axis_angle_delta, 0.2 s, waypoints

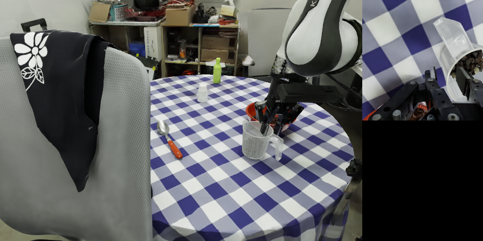R 410 -197 74, 8 5 -100, 84 53 10, 32. Camera 386 416 462, 38 -76 -53, -90 -44 -1

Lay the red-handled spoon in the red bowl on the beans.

position: 0.0 0.0 0.0; gripper: 3.6
